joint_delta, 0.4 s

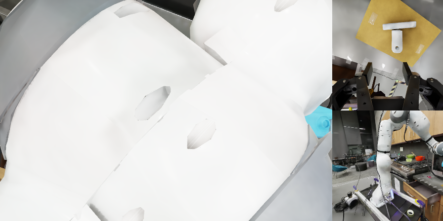R joints -35 10 -17 -129 7 142 -54, 342 -432 241, 3 -4 -100, -6 -100 4, 59. Camera 3 2 1008, 39 -33 -86, -13 -95 30

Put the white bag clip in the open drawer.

R486563515587550476471501
